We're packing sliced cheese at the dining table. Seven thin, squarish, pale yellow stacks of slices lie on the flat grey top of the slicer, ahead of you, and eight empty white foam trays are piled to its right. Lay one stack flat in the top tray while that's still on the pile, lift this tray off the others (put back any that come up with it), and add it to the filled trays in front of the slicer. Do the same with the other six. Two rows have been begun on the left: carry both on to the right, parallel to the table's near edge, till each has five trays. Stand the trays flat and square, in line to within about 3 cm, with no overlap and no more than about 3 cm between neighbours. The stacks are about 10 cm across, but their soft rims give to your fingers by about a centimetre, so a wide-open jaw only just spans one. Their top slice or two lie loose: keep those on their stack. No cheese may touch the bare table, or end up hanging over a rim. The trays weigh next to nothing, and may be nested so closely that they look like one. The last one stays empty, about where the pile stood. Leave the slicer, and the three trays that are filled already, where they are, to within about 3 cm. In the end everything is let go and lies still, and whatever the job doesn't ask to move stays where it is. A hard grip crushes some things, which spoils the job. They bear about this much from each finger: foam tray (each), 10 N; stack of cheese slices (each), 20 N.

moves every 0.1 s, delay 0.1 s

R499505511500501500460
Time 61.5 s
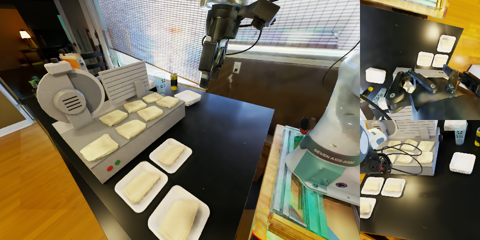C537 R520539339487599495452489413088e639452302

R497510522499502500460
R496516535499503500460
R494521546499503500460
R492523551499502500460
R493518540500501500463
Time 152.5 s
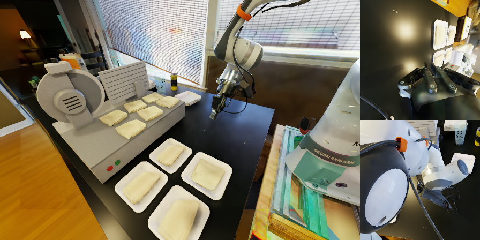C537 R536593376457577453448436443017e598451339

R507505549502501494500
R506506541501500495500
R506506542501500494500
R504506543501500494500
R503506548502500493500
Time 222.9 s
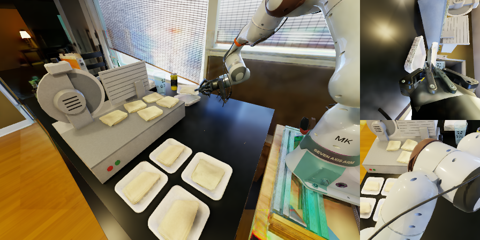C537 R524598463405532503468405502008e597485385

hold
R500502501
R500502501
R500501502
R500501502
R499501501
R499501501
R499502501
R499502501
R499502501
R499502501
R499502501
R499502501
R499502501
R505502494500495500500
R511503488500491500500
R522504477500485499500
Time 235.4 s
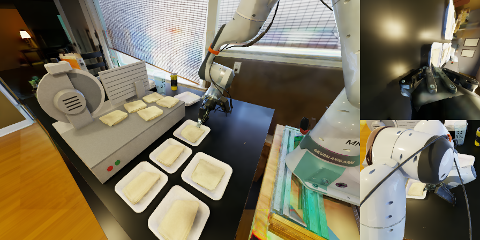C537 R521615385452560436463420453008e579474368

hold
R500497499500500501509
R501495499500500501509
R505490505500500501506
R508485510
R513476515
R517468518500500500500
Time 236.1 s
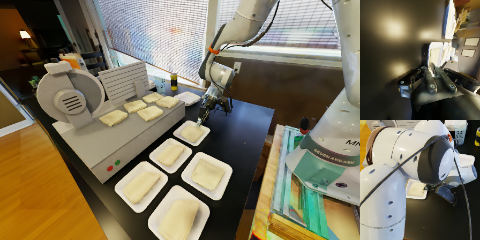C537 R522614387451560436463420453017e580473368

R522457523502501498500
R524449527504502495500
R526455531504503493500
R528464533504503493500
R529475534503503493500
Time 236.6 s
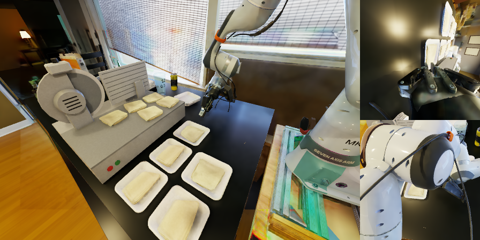C537 R528604398451565441460424449017e584469365

R526484537503503493500
R522490540502503493500
R518491541502503493500
R512494544502503493496
R507498546502503493500
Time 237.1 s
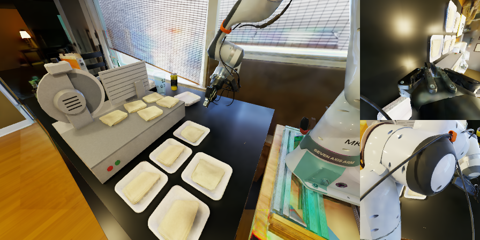C537 R535598416452572450452430446016e588468365

R504501547502503493500
R502503547502503492500
R502503548502503492500
R502503549502502492500
R501503550502503492500
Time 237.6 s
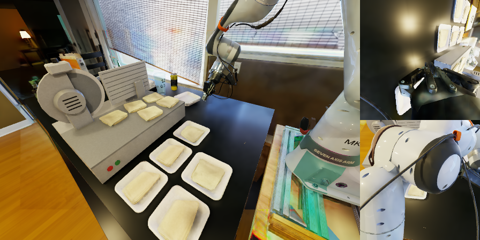C537 R534598433454578457445437445012e586472370

R501503551502503492500
R502504551502503493500
R502504551502503493500
R502504552502503492500
R502503551502503492500
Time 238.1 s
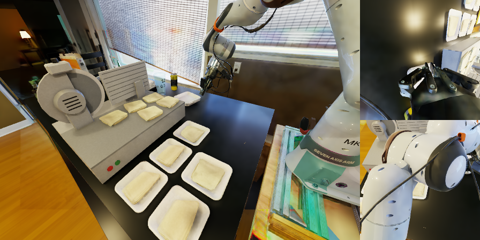C537 R533598452457582464439444444012e584480376

R500504552502503492500
R499505550502503493500
R499506546501503493500
R497510538500502494500
R496512531500501494500
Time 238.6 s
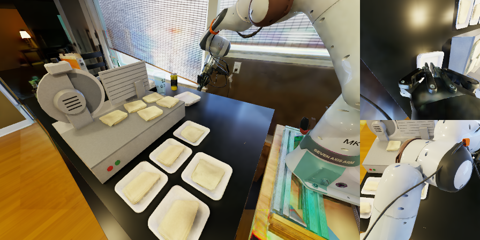C537 R531598468459586469434449444012e582490382

R495512525499501495500
R497510518499501495500
R498509514499500496500
R499507511499500496500
R500506509499500497500
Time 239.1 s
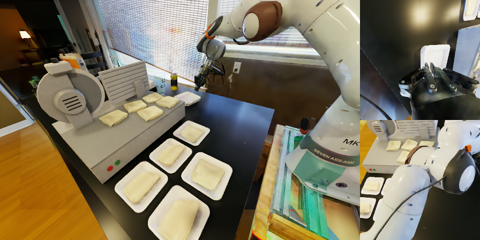C537 R527602474461587470433451444012e581499386

R500505508498501497500
R500505507498501497500
R500505507498501497500
R501504506498501497500
R503503504498501497500
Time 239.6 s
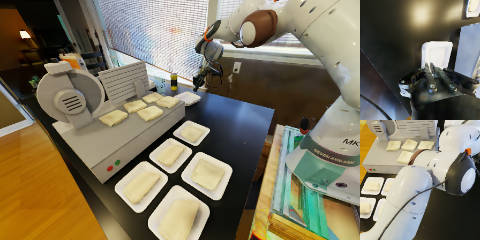C537 R525604476462587470433451444012e580503387

R505501503498501498500
R506500502
R507499502
R506499501
R505499501
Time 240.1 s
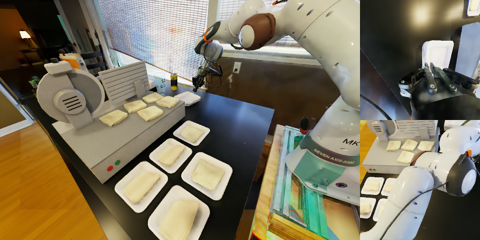C537 R526605477462587470432452444012e580505388

R503500501
hold
hold
hold
hold
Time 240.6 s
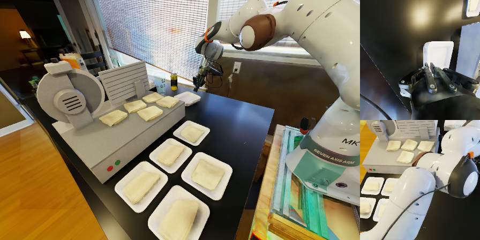C537 R526605477463587469432452445012e581506389

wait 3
R499502499501500499505
R498504499501499499505
R497506498
R496508498
R496509498501500500505
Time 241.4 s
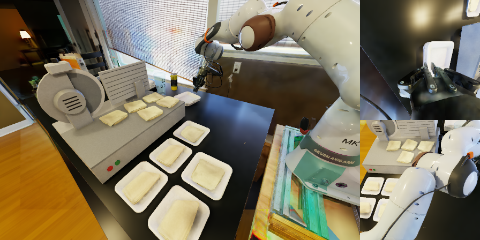C537 R526605476463588469432452445018e581506389

R496509499501500500505
R497508500
R496508501
R496507501502500500490
R496507502502501500490
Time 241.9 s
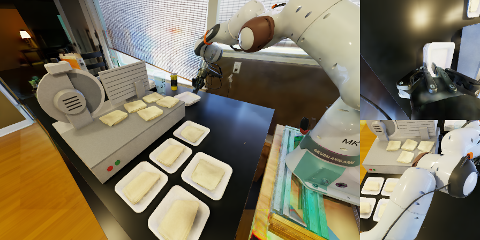C537 R525607475464587467432451445021e581507389

R496506502502501500493
R496506503
R496505503
R496504504
R496504504
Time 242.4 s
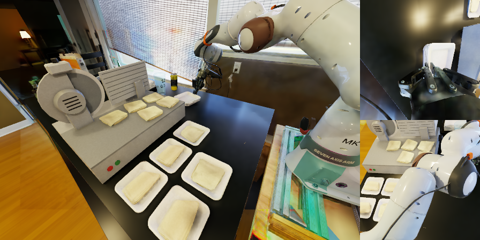C537 R525609474464587467432451445012e580508389

R496503504503501500500
R496503505503501500500
R497503503
R498502501
hold
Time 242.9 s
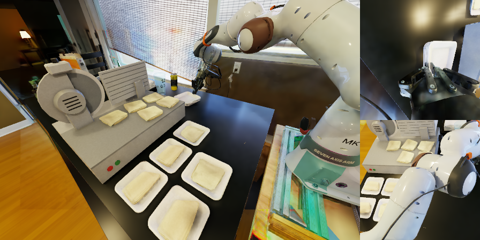C537 R524609476464588469432453444012e580508389

hold
hold
R502500499
R502499499
R501499499
R500498499
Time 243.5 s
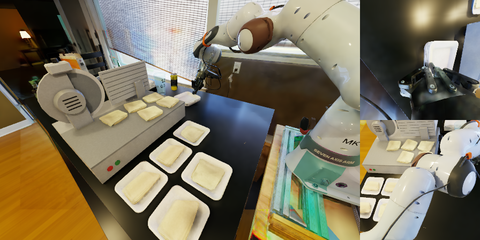C537 R524610476464588469431453445013e580508388

R500498499
R500498499
R500498499
R500498499
R500498499
R500498499
R500498499
R501499499
R501499499
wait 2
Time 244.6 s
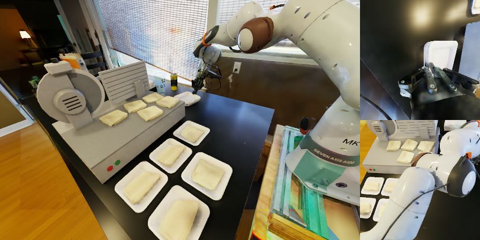C537 R524609476464588469431452445013e580508388

hold
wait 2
R500500500500499500495
R500500500500499500495
hold
hold
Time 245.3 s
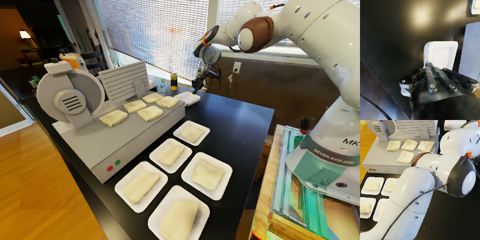C537 R524609476464588469431452445007e580507388

hold
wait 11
R500500500500500500512
R500501501500500500512
R500501501500500500509
hold
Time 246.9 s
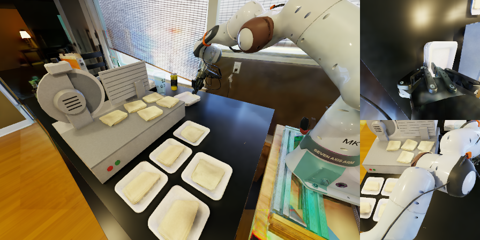C537 R524609475464588469432452445020e580507388

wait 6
R500501500500500500492
R500501500500500500492
R500501500500500500495
hold
hold
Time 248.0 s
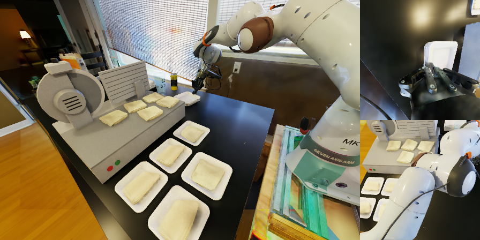C537 R524609475464588469432452445012e580508388

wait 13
R500500500500500500495
R500500500500500500495
hold
hold
hold
hold
hold
hold
R500500500500500500512
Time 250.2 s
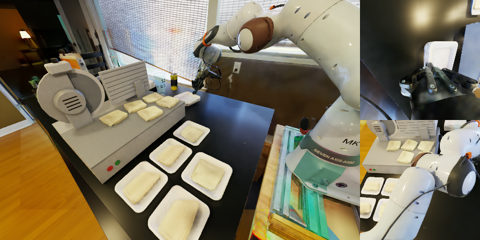C537 R524610475464588469432452445007e580508388

R500500501500500500512
hold
R500500500500500500493
R500500500500500500493
R500500500500500500495
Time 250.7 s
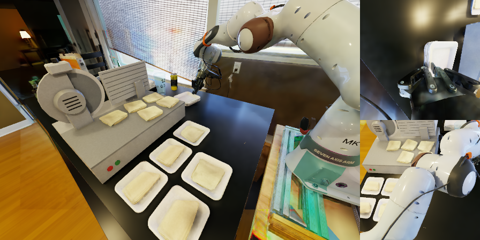C537 R524609476464588469432452444012e580508388

hold
hold
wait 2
R500500500500500500528
R500500500500500500528
R500500500500500500496
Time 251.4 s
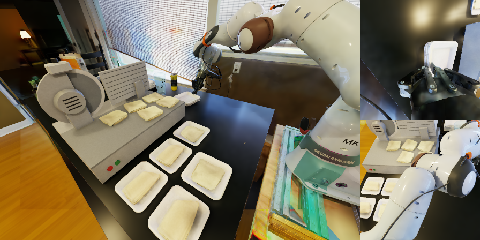C537 R524609476464588469432452444020e580508388

R500500500500500500487
R500500500500500500480
R500500500500500500490
hold
hold
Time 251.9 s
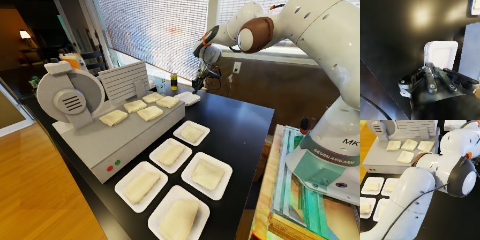C537 R524609476464588469432452444012e580508388

hold
hold
hold
hold
R500500500500500500495
R500500500500500500495
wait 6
R500500500500500500528
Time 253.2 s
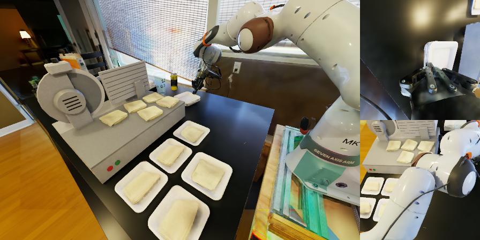C537 R524609476464588469432452444007e580508388

R500501500500500500528
hold
R500501500500500500492
R499501500500500500482
R499500500500500500480
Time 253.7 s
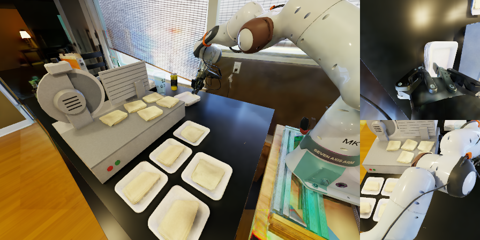C537 R524610475464588469432452444021e580508388

R499500500500500500491
hold
hold
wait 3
R500500499500500500529
R500500499500500500529
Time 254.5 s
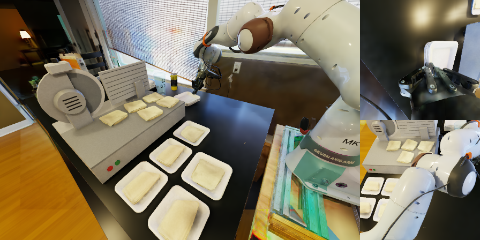C537 R524610476464588469432452444013e580508388

R500500499500500500496
R500500499500500500487
R500500499500500500480
R500500499500501500491
hold
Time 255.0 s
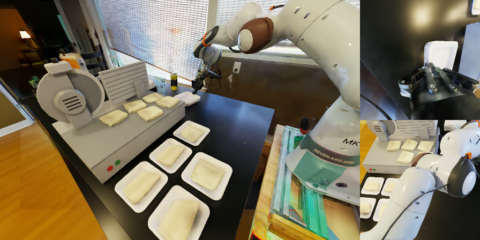C537 R524610476464588469432452444012e580508388

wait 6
R500499500500500500495
R499499500500500500495
hold
hold
hold
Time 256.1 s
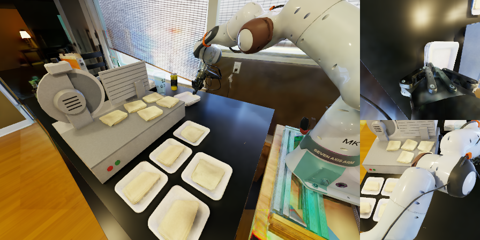C537 R524610475464588469432452445008e580508388

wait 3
R500495501
R500490501
R500486501
R501483500
R502482499
R503482498
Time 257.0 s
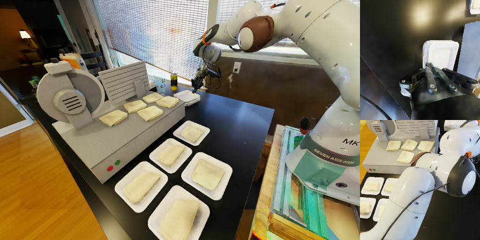C537 R523607476463588470432453444007e580507388

R504487496
R505492494
R506496494
R506498494
R506498494
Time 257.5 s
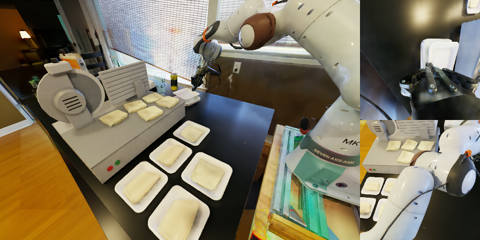C537 R523604477462588471432452444007e580505388

R505498494
R505498495
R504498497
R503498498
hold
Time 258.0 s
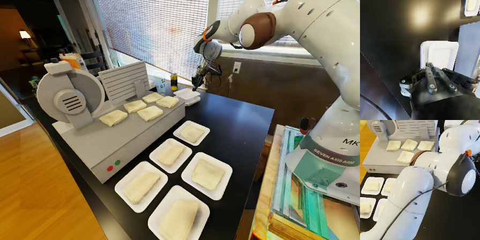C537 R524603476463588469432452445007e580505388

hold
hold
hold
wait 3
R500501499501504500500
R501501497501508500500
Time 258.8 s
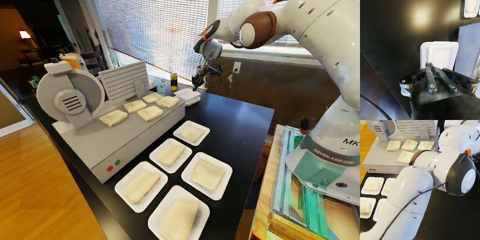C537 R524603475464588469432452445007e580503387

R502500493501515500500
R502499490501520501500
R502497486501524501500
R503496483501527501500
R504496481501528501500
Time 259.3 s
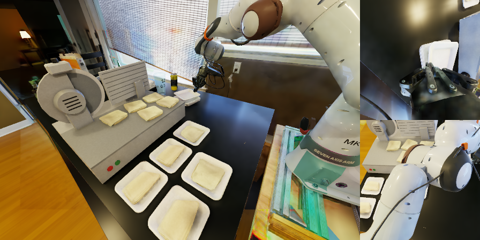C537 R526604473460589477420454461007e579494382

R504496480501528501500
R505496480501528501500
R506496480501528500500
R506496483502527500500
R505495485502525500500
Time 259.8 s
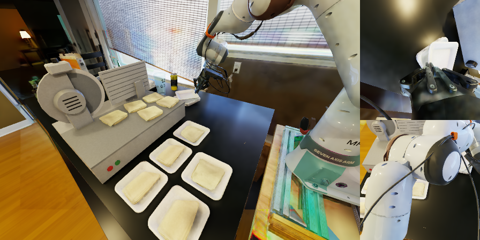C537 R527604466456589491411455489007e577483374

R503495490502518501500
R502496494501513501500
R502497499502510501500
R501500503502507501500
R499502505502505501500
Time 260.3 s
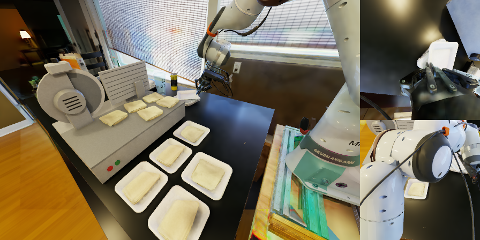C537 R529604462456590497410456502007e577477369

R498505506502504501500
R497507508502503502500
R496507508503503502500
R496506509503502501500
R495505510503502501500
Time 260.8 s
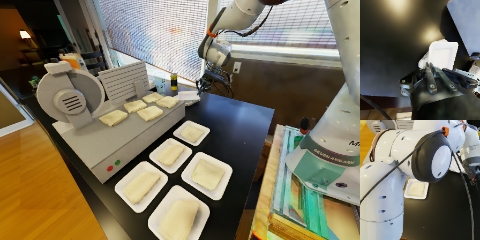C537 R529605461456590498410456505007e577477369

R494504510503501501500
R494504510503501501500
R495504511503501501500
R495504510503501501500
R496504508
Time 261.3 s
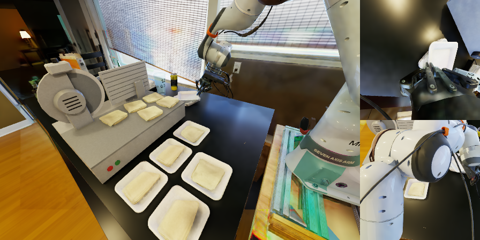C537 R529605462455589499411455505007e577477369

R497504507
R497502505
R498501504
R499500503
hold
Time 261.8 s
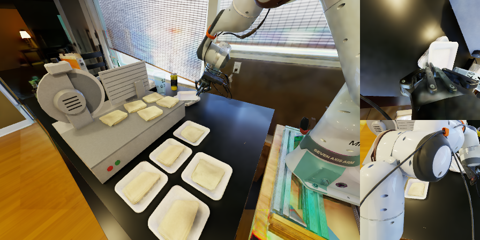C537 R528606463455589501411455504007e576478370

hold
hold
hold
hold
hold
hold
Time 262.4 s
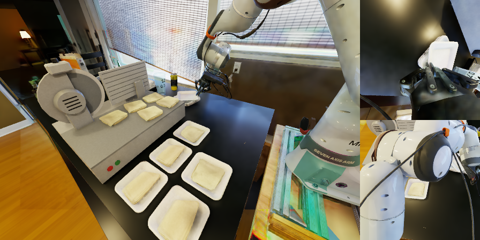C537 R528606464455589501411455504007e576478370

R500499498
R500499498
R500499498
R500499498
R500499498
R500499498
R500499498
R500498498499500500509
R500498498499500500509
R503492498499500500507
R506487498
R510475499500499500500
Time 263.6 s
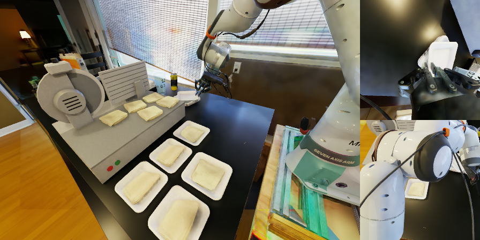C537 R528606464455589501411455504017e577477369

R514464498
R513446496502495498540
R512433493503492496540
R498429482504488495540
R484431471505487493540
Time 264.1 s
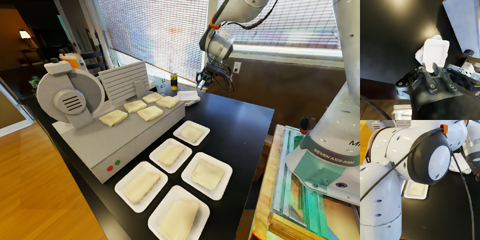C537 R530589466455589501411455495039e580471365

R473453462505489493540
R468475458504491493539
R468493459503493494530
R481502472503496494520
R482504476504497494510
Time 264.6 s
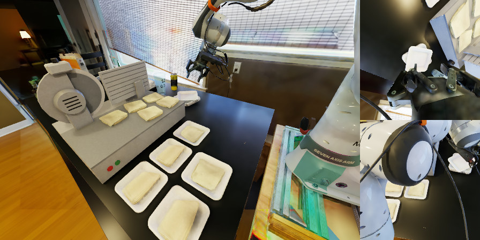C537 R516577453458591499411459479087e581464355

R480502476505497494500
R474500473505496495500
R478498477505498496500
R476497476505497496500
R476497475505497496500
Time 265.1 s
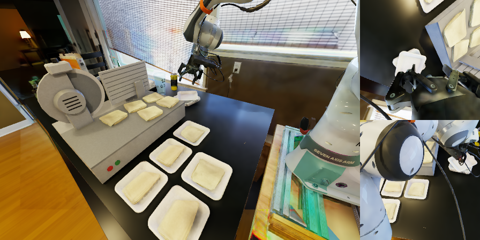C537 R505578445462592499412463471088e577463351

R472497473505496495500
R478497478505498496500
R476498477505497496500
R475498477505497496500
R471498474506496496500
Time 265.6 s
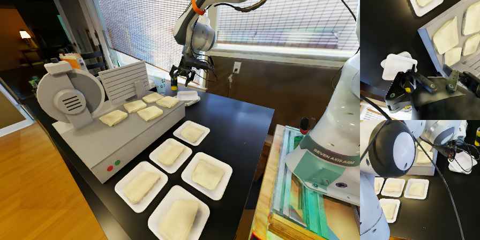C537 R495578436464593499413467463088e575463348

R477498480505497497500
R474498479506497497500
R473499480506497496500
R469499478506496496500
R473499483506497497500
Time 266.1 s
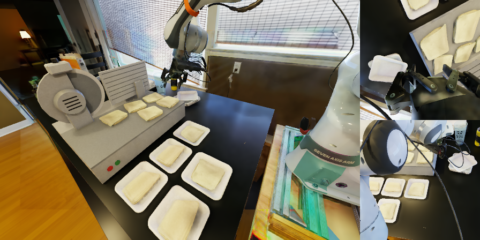C537 R484578426467594500416471455088e572463344

R470499484506497497500
R468500484506497496500
R463501482507496496500
R468502487506497497500
R466504486506497497500
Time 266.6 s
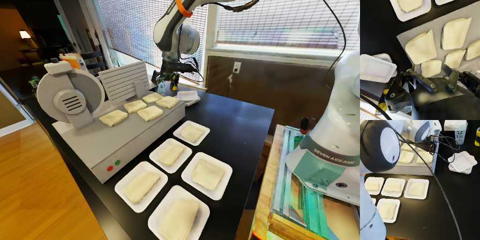C537 R472577415470595501419475446088e568464340

R464504487507496497500
R460503484507496496500
R466503488506497497500
R464503486506497497500
R463503485506496496500
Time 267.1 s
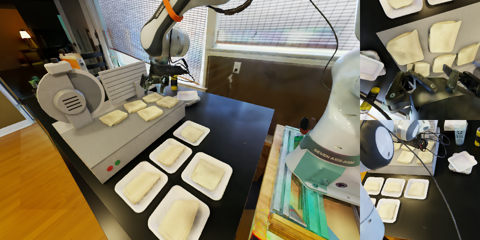C537 R461578407472596503423479439088e563467337

R460503482506495496500
R467503486505497496500
R465503484505497496500
R464503483506496496500
R460503480506495496500
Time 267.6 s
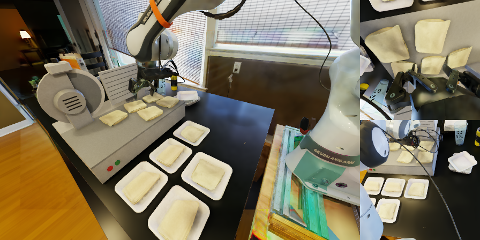C537 R450578400473596505427484433088e559471335

R467503484505497496500
R465503483505496496500
R464503483506496496500
R459502481506495496500
R465502484506497496500
